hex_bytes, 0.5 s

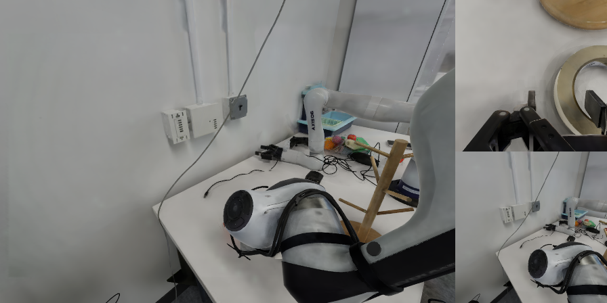R 183 497 322, 52 80 29, 51 -2 -86, 56. Camera 530, -2 46 89, 100 5 0

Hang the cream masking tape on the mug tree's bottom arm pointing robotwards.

8048018B17FD7FF7FF5C1
